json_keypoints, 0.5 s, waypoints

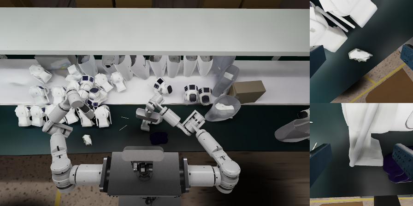R 433 28 136, 13 13 -98, -19 -97 -16, 78. L 412 421 245, -4 -2 -100, -66 -75 4, 94. Camera -108 -45 1406, 48 0 -88, 1 -100 0
{"right": {"points": [418.2, 12.3, 254.3, 442.7, 75.5, 143.9, 424.0, -19.2, 128.7]}, "left": {"points": [417.0, 423.7, 364.7, 373.8, 378.6, 247.4, 449.6, 463.7, 242.3]}}

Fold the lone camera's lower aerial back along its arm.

{"right": {"points": [430.0, 26.8, 181.2, 455.5, 89.4, 70.6, 436.7, -5.7, 55.9]}, "left": {"points": [417.1, 423.5, 364.7, 373.8, 378.7, 247.4, 449.6, 463.6, 242.3]}}
